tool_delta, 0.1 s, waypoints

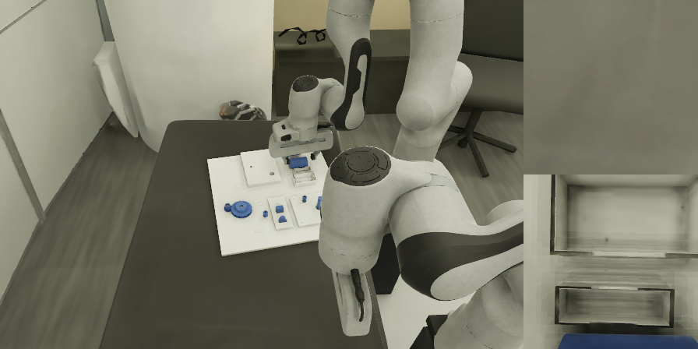R 125 880 957, 2 100 1, -98 2 -22, 76. L 136 615 345, 6 100 -2, -3 3 100, 77. Camera 919, 0 71 71, 100 0 0

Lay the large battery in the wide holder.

R503506498498501502502
